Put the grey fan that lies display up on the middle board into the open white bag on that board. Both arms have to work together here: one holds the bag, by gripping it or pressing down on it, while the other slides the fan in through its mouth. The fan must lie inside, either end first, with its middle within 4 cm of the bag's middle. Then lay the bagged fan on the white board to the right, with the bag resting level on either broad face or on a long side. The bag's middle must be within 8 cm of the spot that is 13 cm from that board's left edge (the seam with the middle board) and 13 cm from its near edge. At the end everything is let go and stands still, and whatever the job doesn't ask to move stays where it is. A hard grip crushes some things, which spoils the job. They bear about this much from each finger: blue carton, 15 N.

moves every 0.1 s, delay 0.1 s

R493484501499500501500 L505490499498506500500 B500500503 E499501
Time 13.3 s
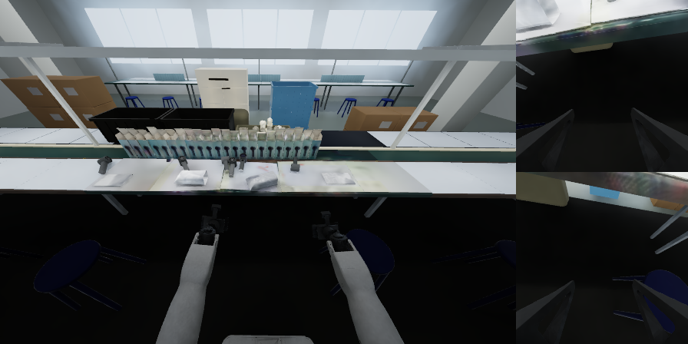C539 R591686362509564576599485501089e580651212 L444678369494560580599514497089e448651217 E500540

R486467503499500503500 L510479500496512500500
R480453505500501504500 L508468500495516502500
R478449506500501504500 L505463502496516503500
R477448506499500504500 L505461503496517503500
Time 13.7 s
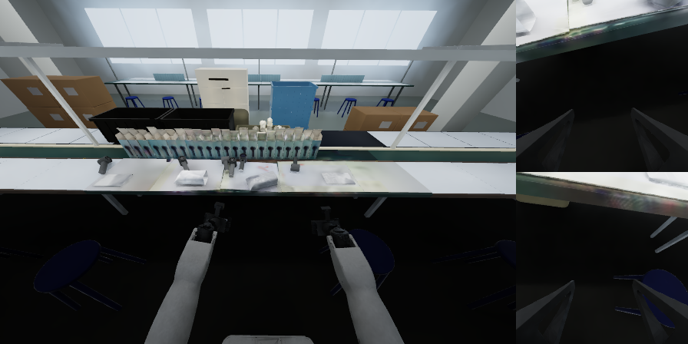C539 R587674362509566575599487500089e579651213 L451672367508566575597513479089e438648219 E500540

R477448506499500504500 L507463503495517502500
R476446505498500505500 L509461502495517502500
R479442503497500504500e623457538 L507457502495517502500
R487438503495501502500e625456551 L506458503495517502500
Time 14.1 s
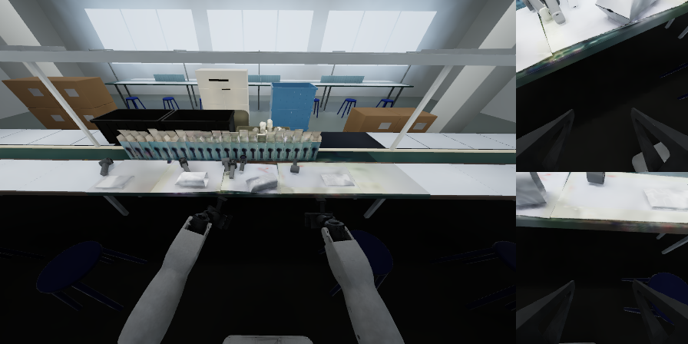C539 R576661361503566575600495501089e585650216 L457664363525572565589510455089e423642222 E500540

R481429501493501502500e614455560 L507458504496517502500
R474427498493500503500e597455562 L507459504496517502500
R474428497492500503500e580456562 L507459503496517503500e440445540
R481439495493500501500e565460554 L505460503495517503500e448445540
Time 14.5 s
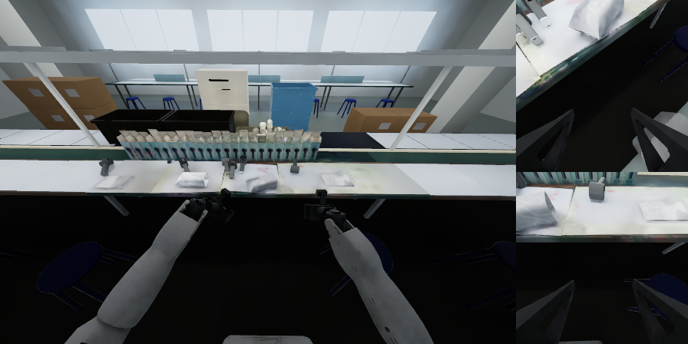C539 R573648364502566575600499499089e605644225 L463652362539576552575507434089e406631234 E500540

R487451495494499500500e543470541 L503460503495516503500e459449537
R493463497496499499500e524480528 L501462505497513502500e469456533
R498477501e510489515 L498472506499508502500e480468522
R498491502 L496478506499505501500
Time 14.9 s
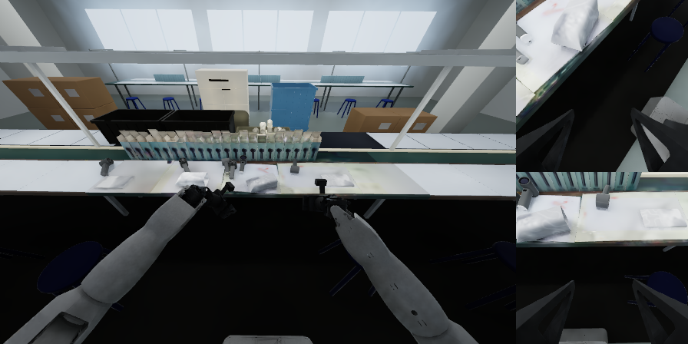C539 R568632363501569572600499499089e617637237 L468642361546580539561503421089e393617245 E500540

R499502499 L500485503499505501500
L503488501499505500500
L502486502499504500500
L500487502499504501500e491481511
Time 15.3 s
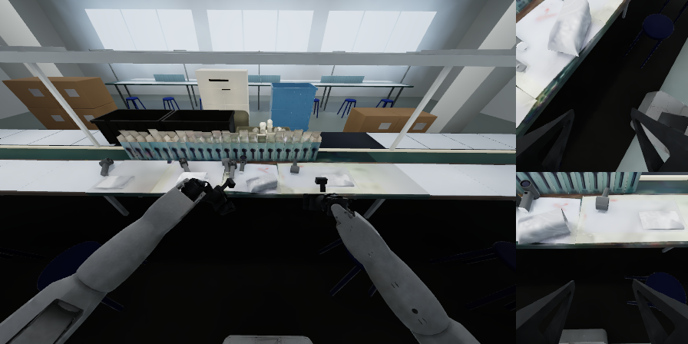C539 R568632363501569572600499499089e617637237 L469638361549581533555501417089e390611250 E500540

R499498500 L499486504500504501500e490480511
R500498500 L498485504500503500500
R500498500 L498487504500502500500
R500498500 L499492502
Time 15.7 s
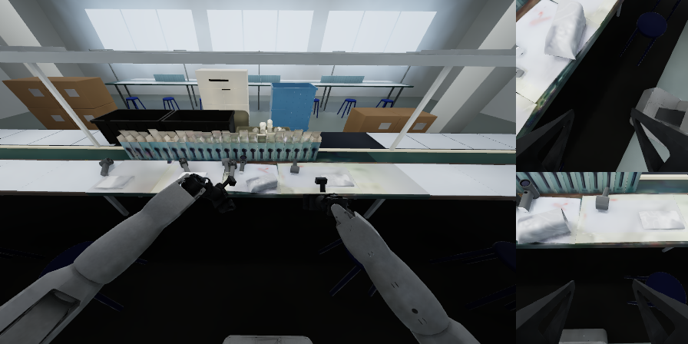C539 R568632363501569572600499499089e617637237 L470635361550582529551500414089e388607253 E500540

R499497500 L498495502e496491503
R500497500 L498496501
R500498500 L497495502
R500498500 L498495502
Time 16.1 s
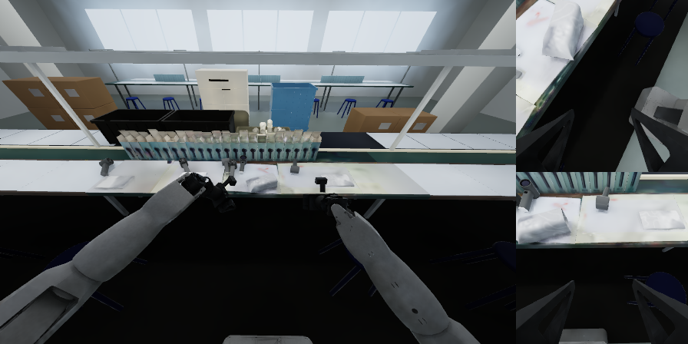C539 R568632363501569572600499499089e617637237 L470635361550582528550499413089e387605254 E500540

R500498500 L500497501
R500498500
R500498500 L500497500
R500498500 L499498500
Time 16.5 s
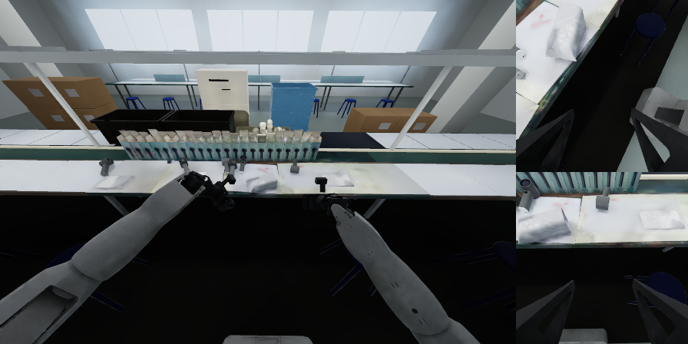C539 R568632363501569572600499499089e617637237 L469634362550582529550500413089e387605254 E500540

R500498500
R500498500
R500498500
R500498500
R500497500 L500498500
R500497500 L500498500
R500498500
R500497500 L500498500 B505501503
R500497500 L500498500 B510501506
R500497500 L500498500 B514502509
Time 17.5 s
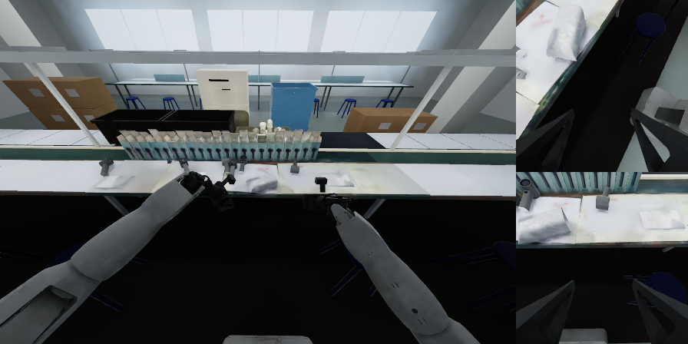C539 R568632363501569572600499499089e617637238 L469634362550582529550500413089e386605254 E500540

R500498500 L500498500 B518503510
R500498500 L500498500 B519504511
R500497500 L500498500 B520504511
R500497500 L500498500 B520505511
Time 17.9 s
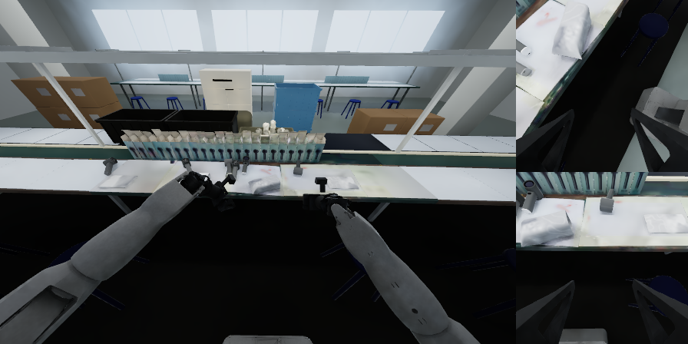C540 R566635363502569572600499498089e614640237 L468636362550582528549500413089e384608256 E500540

R500498500 L500498500 B520505511
L500498500 B520505511
R500498500 L500498500 B520504510
R500498500 L500498500 B519504510
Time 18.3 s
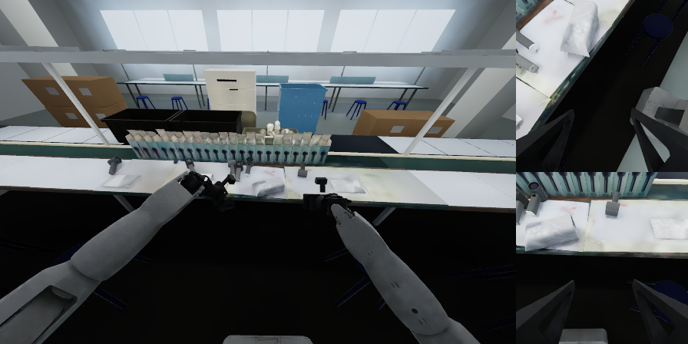C540 R567638365501569572600499499089e615643239 L468639364550582529550500413089e385611256 E500540

R500498500 L500498500 B519504511
R500498500 L500498500 B519504511
R500498500 L500498500 B520504511
R500498500 L500498500 B520504510
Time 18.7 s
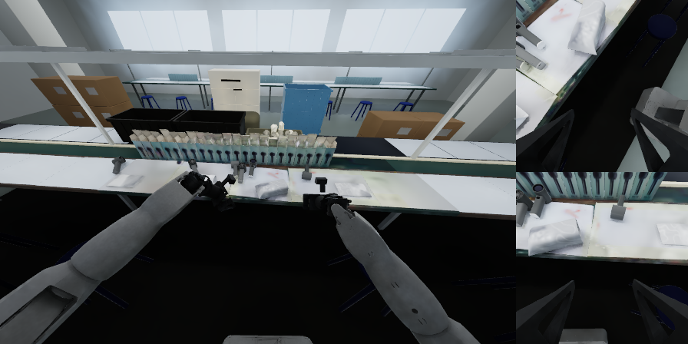C540 R566638369501569572600499498089e614642243 L467639368550582528549500413089e384610261 E500540

R500498500 L500498500 B520505510
R500498500 L500498500 B520505511
R500498500 L500498500 B520505511
R500498500 L500498500 B520504511
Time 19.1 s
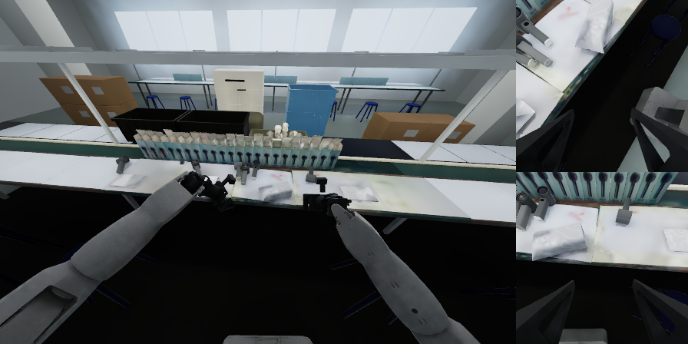C540 R565639365502569572600499498089e613644239 L466641364550582528549500413089e383612257 E500540

R500498500 L500498500 B520504510
R500498500 L500498500 B520504510
R500497500 L500497500 B519504510
R500498500 L500497500 B519505511
